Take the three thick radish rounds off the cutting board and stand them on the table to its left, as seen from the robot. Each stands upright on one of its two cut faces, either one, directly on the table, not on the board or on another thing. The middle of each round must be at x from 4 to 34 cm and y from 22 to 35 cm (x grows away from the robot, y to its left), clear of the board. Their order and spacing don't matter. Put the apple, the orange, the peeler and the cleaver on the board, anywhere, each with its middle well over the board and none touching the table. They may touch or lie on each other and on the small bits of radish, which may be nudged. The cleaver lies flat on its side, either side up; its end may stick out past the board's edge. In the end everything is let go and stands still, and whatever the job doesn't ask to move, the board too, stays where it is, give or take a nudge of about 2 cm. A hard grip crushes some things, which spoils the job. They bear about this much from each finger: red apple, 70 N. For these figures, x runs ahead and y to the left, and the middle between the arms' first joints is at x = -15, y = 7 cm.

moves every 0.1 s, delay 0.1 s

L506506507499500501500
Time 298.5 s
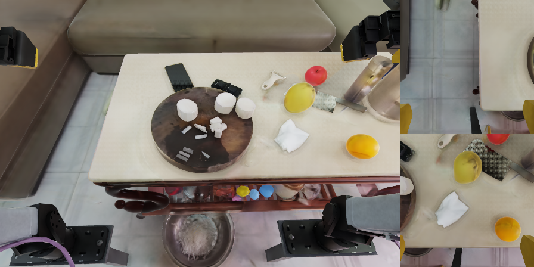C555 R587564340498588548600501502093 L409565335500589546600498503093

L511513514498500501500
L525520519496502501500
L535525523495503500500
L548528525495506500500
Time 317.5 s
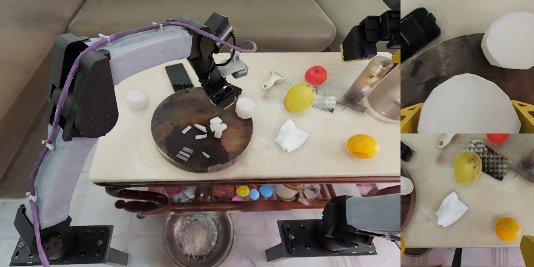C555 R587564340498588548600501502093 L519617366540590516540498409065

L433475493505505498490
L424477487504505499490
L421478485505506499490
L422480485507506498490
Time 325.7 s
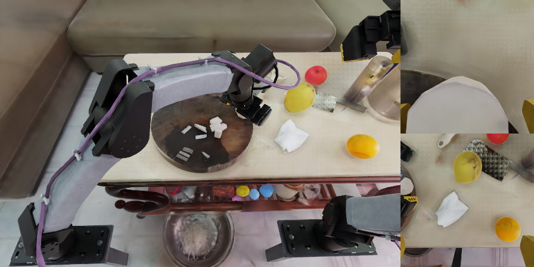C555 R587564340498588548600501502093 L540628360532588534572500431092

L497499501
L497499501
L497499500
L497500500
L497501500
L497501499
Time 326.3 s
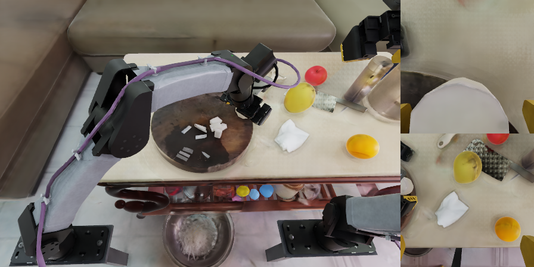C555 R587564340498588548600501502093 L540627360533588534572501430092

L498501498
L499500497
L499500497
L500500498
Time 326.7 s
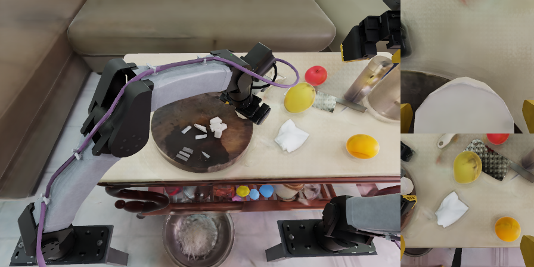C555 R587564340498588548600501502093 L540627361532588534572501430092

hold
hold
hold
hold
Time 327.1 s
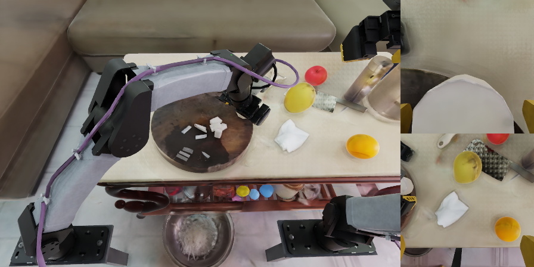C555 R587564340498588548600501502093 L539628360532589533572500430092

L500499500500500499460
L501499500500500499460
L500499500500500499460
L500499500500499499460
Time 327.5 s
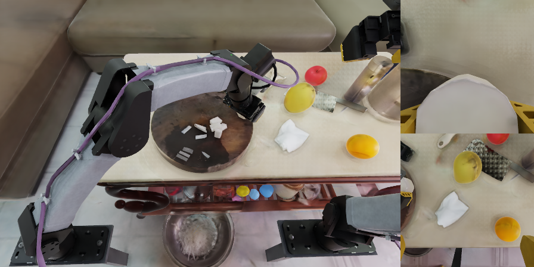C555 R587564340498588548600501502093 L539628360532589533571500430058

L500499500500499499460
L500499500500499499460
L494491494499499500490
L488483487498499502490
L491465489500500497490
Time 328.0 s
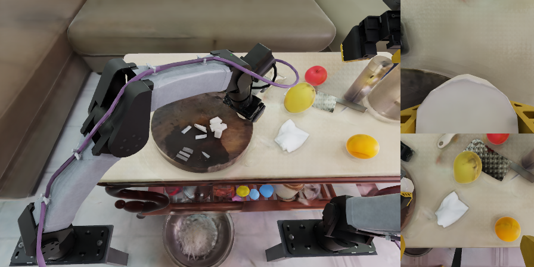C555 R587564340498588548600501502093 L539628360532589533571500430058

L496447492503500492490
L497440497506501489490
L497439500508501488490
L489449500507501490490
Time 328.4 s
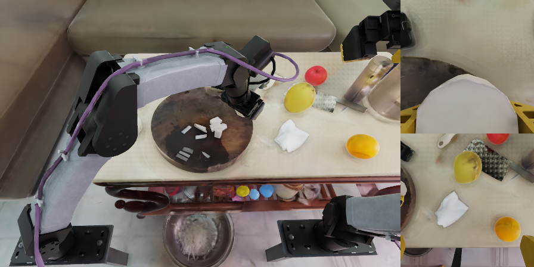C555 R587564340498588548600501502093 L537620357534588532571498429058

L482460500506501492490
L467470495505501495490
L456472491504501496490
L445472486504502497490
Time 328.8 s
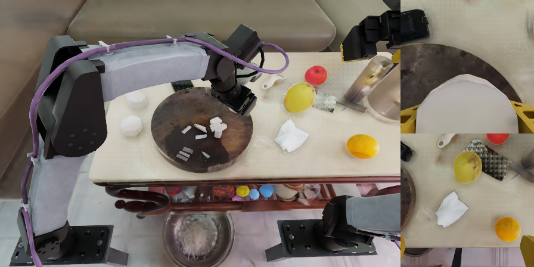C555 R587564340498588548600501502093 L528614354536587532571497430058

L440470484505502497490
L435474481505503498490
L433480479505503498490
L433487477505504498490
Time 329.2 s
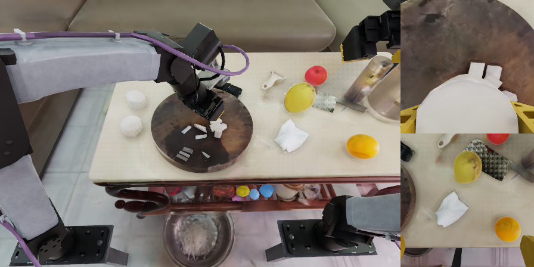C555 R587564340498588548600501502093 L501611346533589531571498430058

L433492476505504499490
L434496475505505498490
L436499475506506497490
L439504477507506497490
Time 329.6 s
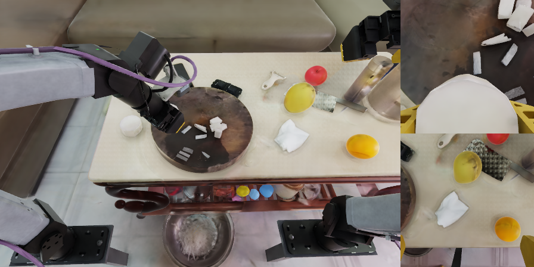C555 R587564340498588548600501502093 L479612338532590531572499430058

L442509479508505496490
L455515486508505496490
L465520492509504496490
L481531498507504497490
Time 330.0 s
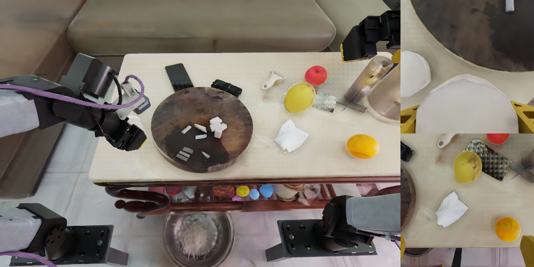C555 R587564340498588548600501502093 L458617330532589533573499431058

L489540502506504498490
L497538504505503498490
L500534506505502499490
L502522505504501499490
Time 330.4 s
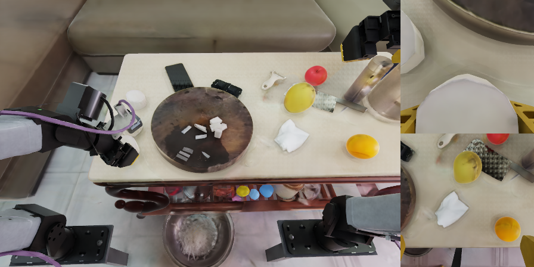C555 R587564340498588548600501502093 L451632326531589532572499431058

L502513504503501499490
L503505504503501499490
L502502503
L502502502
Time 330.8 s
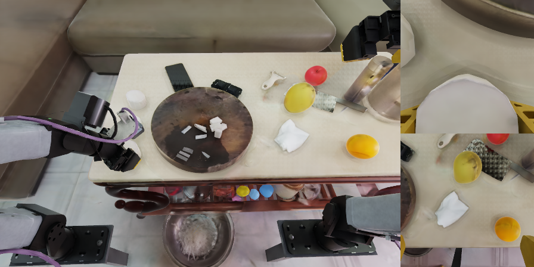C555 R587564340498588548600501502093 L451636327532589533572500431058

L501502501
L501503500
L501503500
L501502500
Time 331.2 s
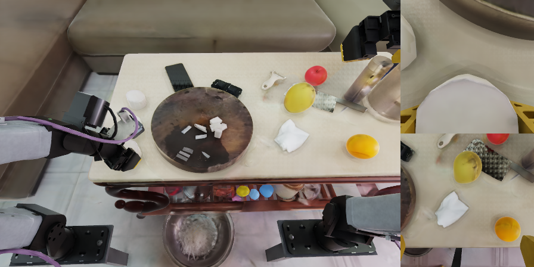C555 R587564340498588548600501502093 L452636327532589533572500431058

hold
hold
hold
hold
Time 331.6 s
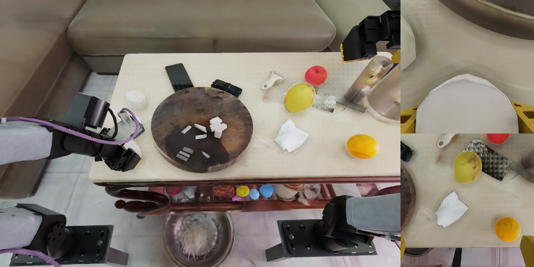C555 R587564340498588548600501502093 L452637327532589534572501431058

hold
R501505515501505500468 L500500499499500500528
R502509529501509499468 L500500499499500500528
R498517546500513501483 L499493494497501500524
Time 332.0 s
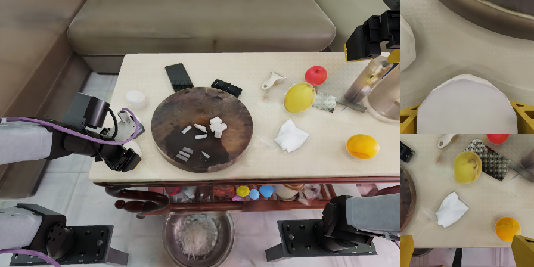C555 R586564340499588548600501501070 L452637327532588534572501430073

R495524558500516502500 L497487489495501501500
R491531567500520502500 L496475486494502501500
R488534573500522502500 L496462487495502500500
R485536576501524502500 L490451490497503500500
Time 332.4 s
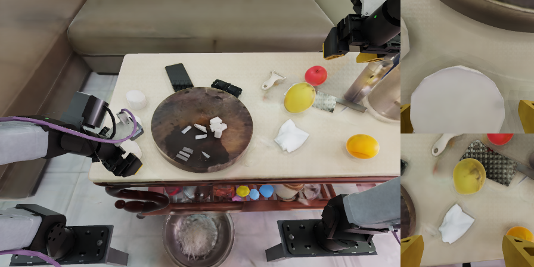C555 R583575355503591541599502489062 L451634325532590531571499429085

R485537578503525501500 L483449487497504500500
R484539576505525501500 L471453485496505500500
R483539575506525501500 L465458483496506500500
R483541573507525500500 L458465483495507500500
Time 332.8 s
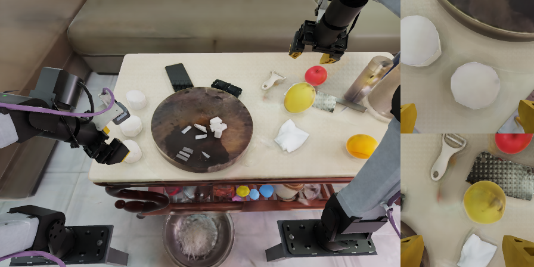C555 R576590377509593536596502471062 L445618326534588533571499429085

R483545571508525500500 L456469483495508499500
R486548559507523500500 L454469483496508499500
R489551548505522499500 L455470483496508498500
R496548527501516499500 L458471482496508497500
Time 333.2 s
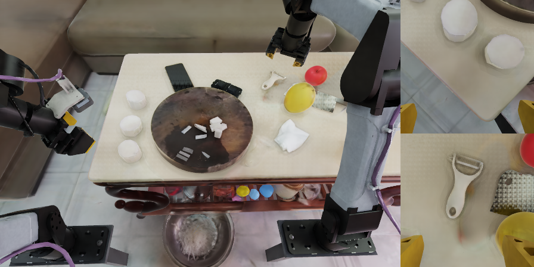C555 R570607397516592536588504452062 L427608327532588534572500431085

R501544512497510499500 L461472483497507497500
R503528504498506499500 L466477485498504498500
R504518502499504499500 L470481489498501500500
R504515501499504498500 L486487490498502499500
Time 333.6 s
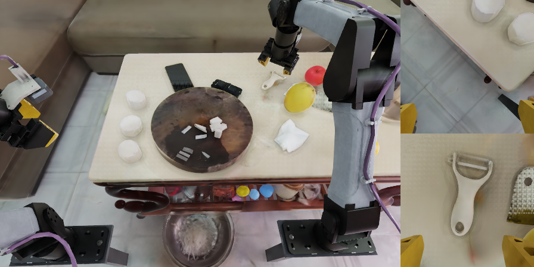C555 R568616401518593533584504445062 L409601326530588536573503432085

R504514500498503498500 L499491491497502498500
R504514500498503498500 L507494490496503496500
R504514499498502498500 L508494490496501496500
R503513500498502498500 L507494491496501496500
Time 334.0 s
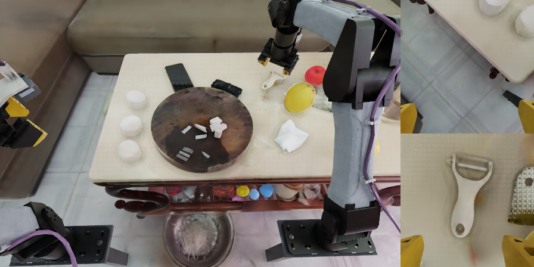C555 R569617401519592533583504444062 L405600326529588537572505431085

R502510499 L507493492497501496500
R501506500 L507495493497500496500
R501501500 L506497493497500497500
R500498500 L504500494497500497500
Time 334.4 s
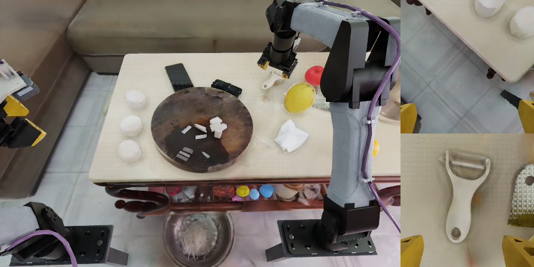C555 R569620401521593531582501443062 L407599325531588535571502430085

R500498500 L502500497
R500498500
R500498500
hold
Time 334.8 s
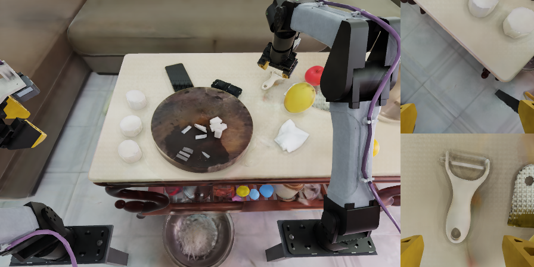C555 R569620401521593531582501442062 L407599324533588533571499430085

R499498500
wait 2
R500498500
R501506509503504500500
R502514518505508500500
R504528520504507501500
R504540519502504501500
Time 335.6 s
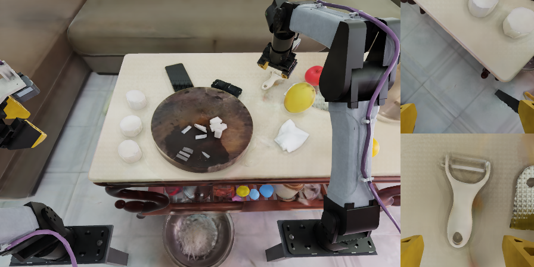C555 R570623403522592532580502440062 L407599324533588533571499430085

R504537515
R504531513501500501500
R505521507499500501500
R506516502498501500500
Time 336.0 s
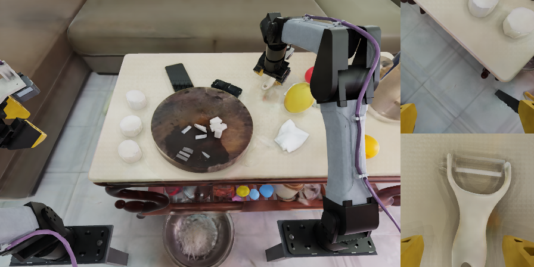C555 R569633407522592532579502439062 L407599324533588533571499430085

R506510500
R504505501
R504503501
R504503501
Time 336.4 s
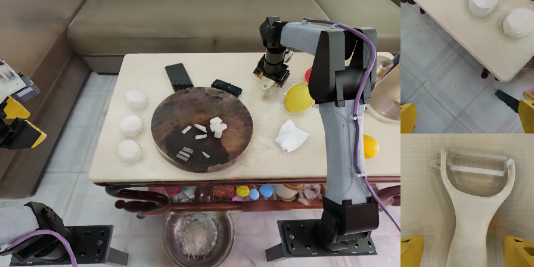C555 R570635407522593531579501438062 L407599324533588533571499430085

R504503501
R504503501
R504503501
R503503501
R501502501
R499502501
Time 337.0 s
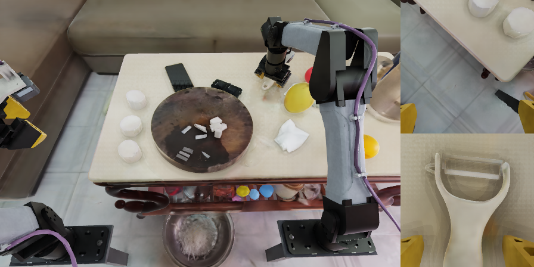C555 R571636407523593530578501438062 L407599324533588533571499430085

R498500501
R498499501
R498498502
R498498502
R498498501
R499498501
R499498501
R499498501
R499499501500499501460
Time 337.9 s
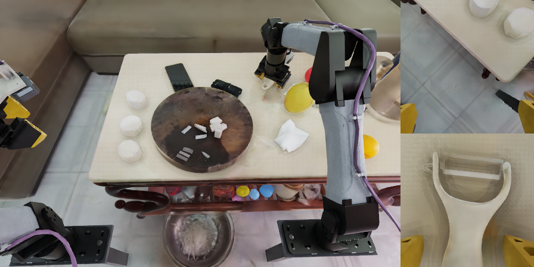C555 R571636407523593530578501438062 L407599324533588533571500430085

R499500500500499501460
R499500499499499500460
R499500499499499500471
R499500499499499500471
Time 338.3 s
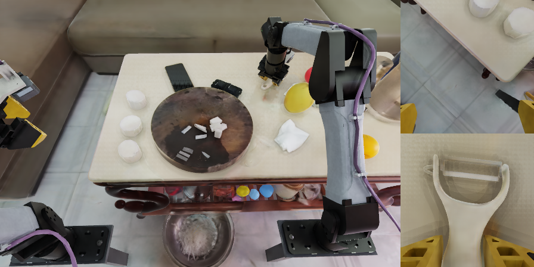C555 R571636407522592531578502438029 L407599324533588533571500430085

R499501498499499500471
R498488493498500500490
R497476488497501499490
R493464482496501499490
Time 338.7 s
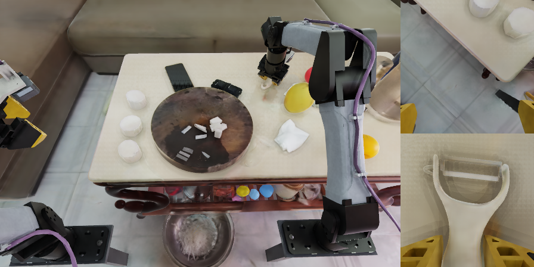C555 R571635407522593531578502438029 L407599324533588533571500430085

R489456477496502498490
R477449471499502499490
R464440467502501499490
R452435461506501499490
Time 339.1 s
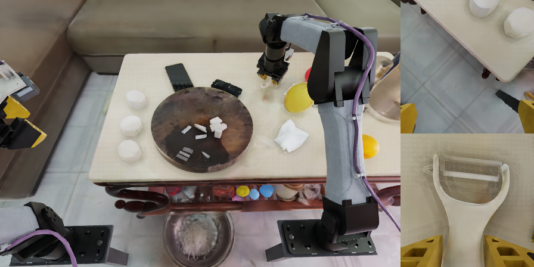C555 R565629403521594527579499439029 L407599324533588533571500430085

R446439454506501499490
R445453448504502499490
R447464446503503499490
R449475446502503499490
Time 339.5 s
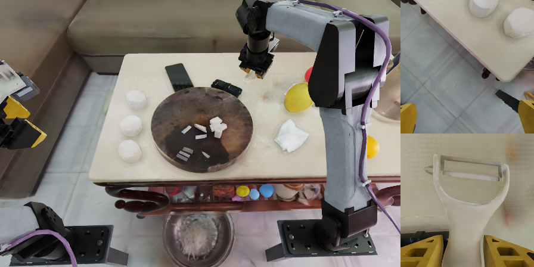C555 R543616391517593533583504444029 L407599324533588533571500430085

R451478447502503499490
R455487455503503499490
R459495463504503499490
R471506470503504498490
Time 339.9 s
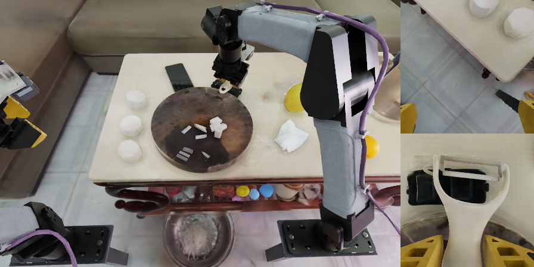C555 R525616379515593534585505448029 L407599324533588533571500430085

R479513476503504498490
R490522484503504498490
R496529489503503498490
R503524493502503497490
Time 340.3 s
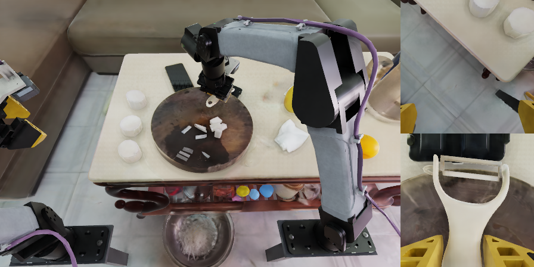C555 R516622371515593532586503449029 L407599324533588533571500430085

R507515494501503497490
R506507497502503497490
R507505496501503497490
R507505496501503497490
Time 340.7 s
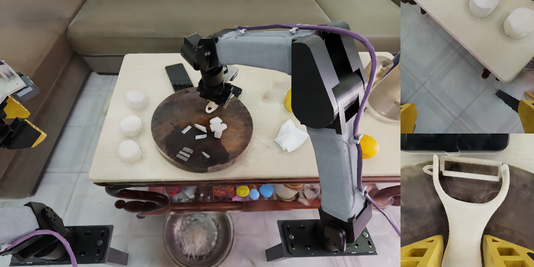C555 R516626370516593532586503449029 L407599324533588533571500430085

R507505495501503497490
R507504495501503497490
R507504495500502497490
R506503494499502498490
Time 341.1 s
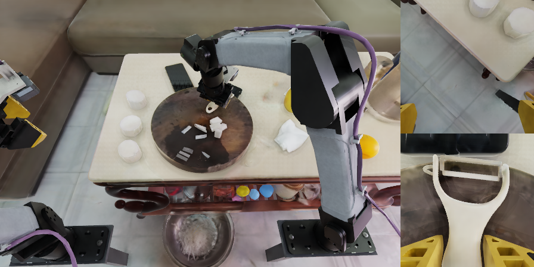C555 R516626370517593534585503448029 L407599324533588533571500430085

R505502494
R505502494
R504502495
R503502495
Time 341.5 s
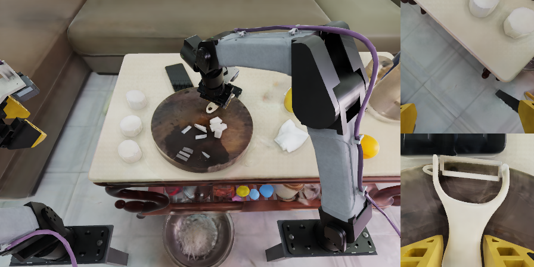C555 R517626370517592534585504447029 L407599324533588533571500430085

R503502495
R503502495
R503502495
R503502496
R503502496
R503502496
R503502496
R503502496
R502502496
R503502496
R503502496
R503502496498500498540
R502502496498500498540
R504488495497498498540
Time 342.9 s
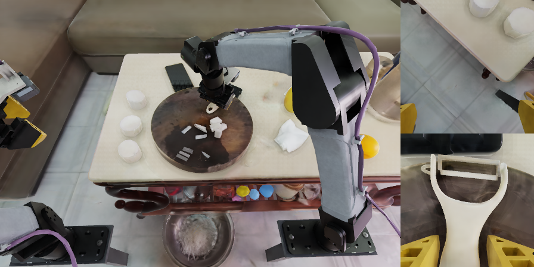C555 R518627369519593532584501446051 L407599324533588533571500430085

R501472499499497501527
R503457504500494503522
R502442511503491506509
R506434526510487510500
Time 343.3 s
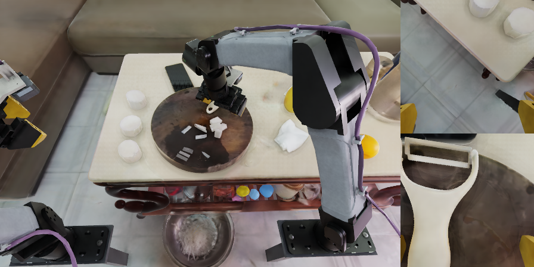C555 R521626364524594524586492449092 L407599324533588533571500430085

R513428540516484513500
R531429548518482511500
R543436552517480507500
R553452553514480502500
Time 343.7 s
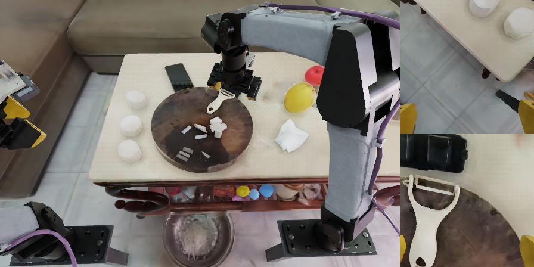C555 R531613369517595527591496459092 L407599324533588533571500430085

R556463554512479499500
R557468555512479499500
R557466557514479499500
R558465561516480499500
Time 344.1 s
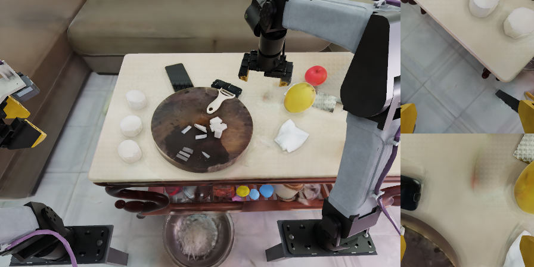C555 R554610377516596524595491471092 L407599324533588533571500430085

R560468563517479498500
R562475562516479498500
R565484560514479497500
R567487556515479497500
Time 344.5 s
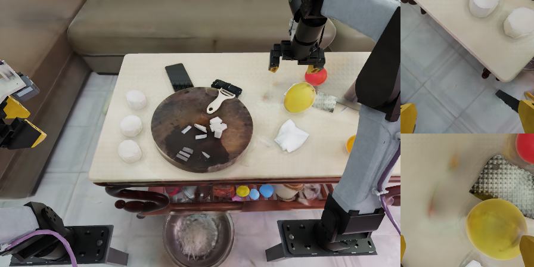C555 R577607386514595527598490484092 L407599324533588533571500430085

R569487554516480496500
R564486550517482495500
R559485550518484495500
R542490542516488495500
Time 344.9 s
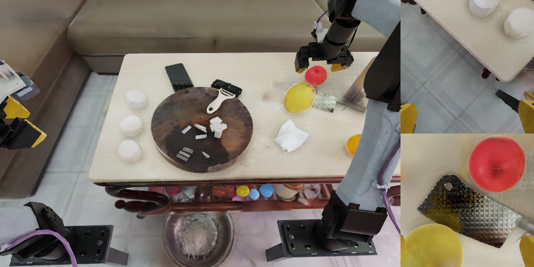C555 R600611391512596526599488496092 L407599324533588533571500430085

R530495536513492495500
R517490533514494496500
R511485534515496496500
R508479535516497497500
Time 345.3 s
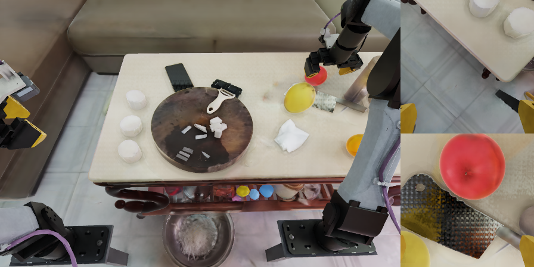C555 R608616391512596524599487502092 L407599324533588533571500430085

R508478535517497497500
R508478535517498497500
R508478535517498497500
R508479533516498497500
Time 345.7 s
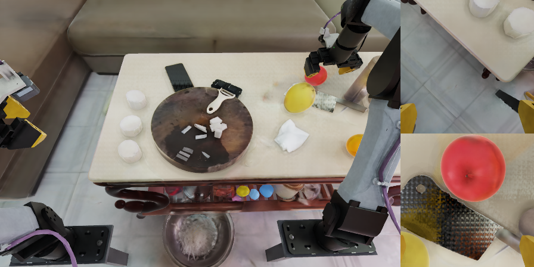C555 R608615392512596526599487503092 L407599324533588533571500430085

R507484528513499497500
R506491520510500498500
R505496513506500499500
R503499508504500499500
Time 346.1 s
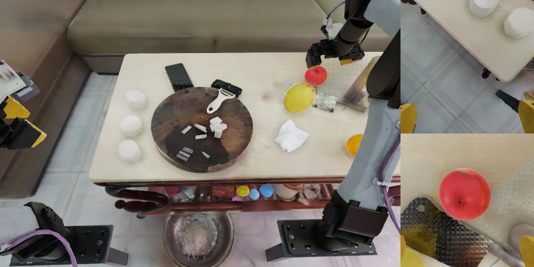C555 R609611398513593536599485503092 L407599324533588533571500430085

R502501504
R500500502
hold
R499502498
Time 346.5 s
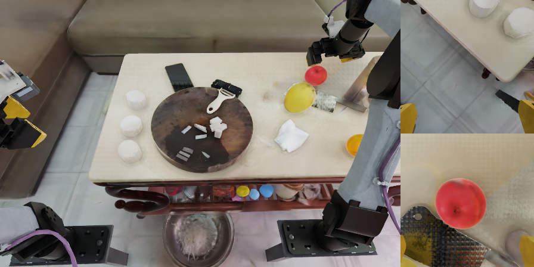C555 R610610400514591539599484503092 L407599324533588533571500430085

R499502498
R499502498
R499502498
R499502498
R499502498
R499502498
R499502498
R500510507500500500500
R502518516502500500500
R503530521
R505535524502500500500
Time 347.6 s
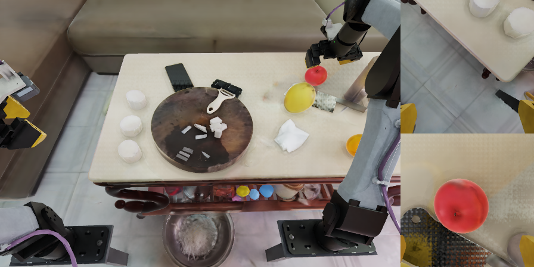C555 R610616402513592537599485503092 L407599324533588533571500430085

R505532523
R505528522502500500500
R504517517502500500500
R502509512501500500500
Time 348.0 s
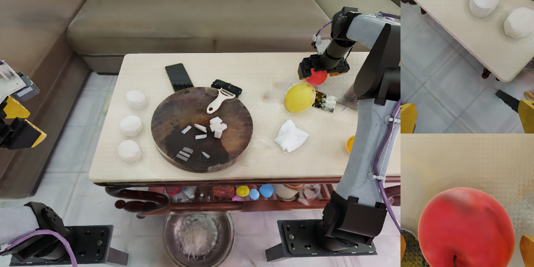C555 R611631405512594533599486503092 L407599324533588533571500430085

R502498508
R501492508503500499500
R501490507503500499500
R501490507503500499500
